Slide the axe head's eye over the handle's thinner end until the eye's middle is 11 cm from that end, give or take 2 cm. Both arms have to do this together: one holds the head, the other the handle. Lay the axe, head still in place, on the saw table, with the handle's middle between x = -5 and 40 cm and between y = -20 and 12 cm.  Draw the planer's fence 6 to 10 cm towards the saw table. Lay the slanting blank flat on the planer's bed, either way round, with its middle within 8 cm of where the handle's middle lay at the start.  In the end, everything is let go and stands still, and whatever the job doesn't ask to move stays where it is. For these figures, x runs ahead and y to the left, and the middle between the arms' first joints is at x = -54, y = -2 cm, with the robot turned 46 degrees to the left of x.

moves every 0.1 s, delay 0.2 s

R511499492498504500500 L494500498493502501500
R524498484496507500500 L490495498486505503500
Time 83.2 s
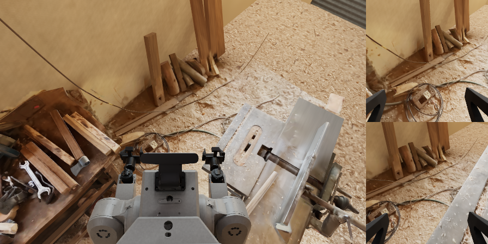C560 R552819387499538592600500501089e548805227 L430816387501535594600500499089e435805228

R531498478494509500500 L485491498484507504500
R531500477493510500500 L482484502486507504500
R528499478494510500500 L485486501485507504500
R527498479495509501500e503493487 L485490497483506504500
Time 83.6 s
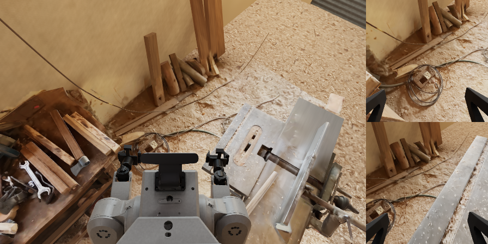C560 R562818380508544589600499491089e546803224 L426818383505557582600503491089e425806232

R517500486496505501500e512495491 L491487503493504503500
R519500486496505499500 L488491500488506504500e346446537
R526498483495507499500 L485495495480508505500e324423554
R531497479495510500500 L478495492474509506500e313401572
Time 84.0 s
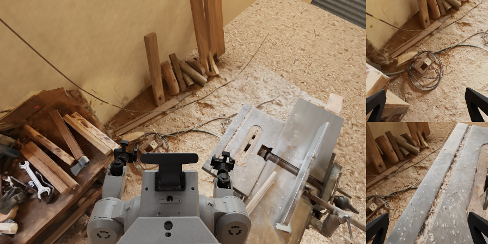C560 R569818374516550585598500482089e544801220 L423816384508566575599503487089e408804238

R528500477494509501500e502494490 L473495489468511508500e307379587
R527499477494509501500e507494491 L468495486463512510500e305358603
R529498478494508499500 L462495483457514512500e307336616
R532497478494509498500 L454496479453515513500e313316624
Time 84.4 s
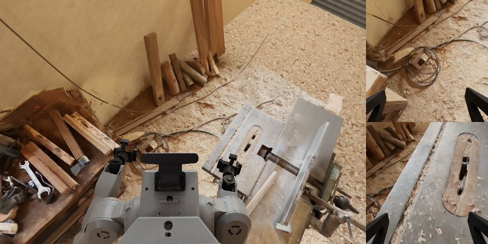C560 R580817366525556579595500469089e543799218 L423815384512570571598501483089e388798244

R528498479494509500500 L445497475449515515500e321295632
R526499478495509501500e506496494 L429499471449516517500e330278627
R516499487497506501500e516495493 L425498471452514518500e347284617
R506500495 L420498471455510518500e362291607
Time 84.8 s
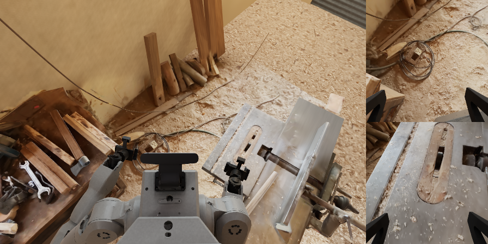C560 R592816357536561570590497457089e544798216 L427815385519575563596498473089e370788254

R504499500 L417497471458507519500e377300596
R502499500 L414496472462504519500e392310585
Re519497496 L413494473465502518500e406322573
R502499501e523496495 L412493475469499518500e419335562
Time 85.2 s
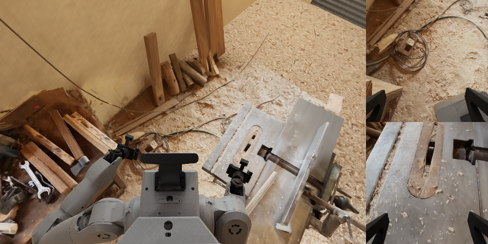C560 R593816356537563569590495456089e548797214 L429816384524583551593496463089e356775266

R502498502 L414492477473497517500e431349551
R502500500 L418490480477496515500e443364542
L424488484481495514500e453380533
R510501491498503501500e510495494 L419488484482497513500e461387523
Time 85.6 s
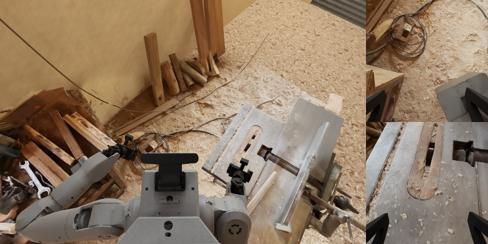C560 R594816356537563569590494456089e552796213 L425818381522589540591496459089e345761275

R510500491498503501500e514494494 L429487488486497511500e470405515
R515500486497504500500 L426489490490500508500e474406505
R518500484497505500500 L427491491494504505500e479408497
R517501484497505500500 L436492493497505503500e485421494
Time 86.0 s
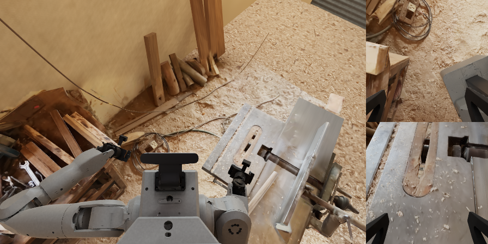C560 R596816354538564567588496453089e553795212 L413818377514595527591498459089e337741281

R515503484497505501500e507493492 L436494494500506502500e489424491
R514503484497505502500e511492491 L438492498504507500500e493428490
R515502483497505501500 L443496496505508500500e496435492
R519500482497505499500 L447505487502509499500e499443494
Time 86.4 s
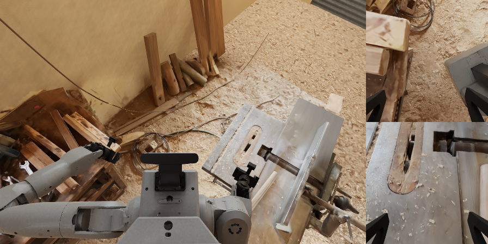C560 R602817348542567562585496447089e553794210 L396817375515596524589498455089e333720280

R515502483497505501500 L453507486502509499500e501454497
R515504482497505502500e509491490 L458504491503507500500
R515504482497505502500e512490489 L464502494503507499500
R516503481497504501500 L466502494503507498500
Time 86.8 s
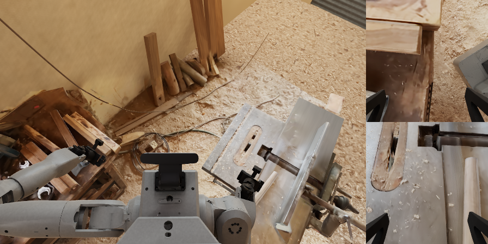C560 R609818340545570555580495441089e554792207 L374819372519594528583500444089e332701278

R518501482497504500500 L466503494503506498500
R515504483498504502500 L464503494503507499500
R515504483498505502500e508491491 L465501496503507498500
R514505483497505502500e510491491 L469501496502506498500
